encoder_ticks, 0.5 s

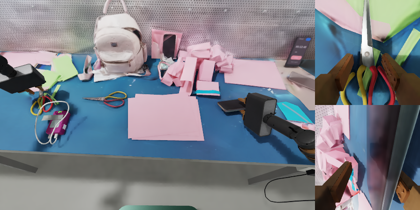R joints 3 41 132 110 -29 -59 39, 616 -361 40, 80 13 -58, -57 -10 -82, 40. L joints -41 44 47 -79 -98 51 -57, 692 580 41, 23 10 -97, 45 -89 1, 34. Base. Head 0 57. Camera 237 1 586, 57 1 -82, 1 -100 0
2085,2520,3552,3299,1723,1377,2489,40,1580,2550,2581,1149,938,2629,1404,34,0,0,2048,2048,2700

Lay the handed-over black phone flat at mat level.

2073,2506,3538,3325,1696,1350,2491,45,1618,2572,2581,1195,919,2611,1421,34,0,0,2048,2048,2699
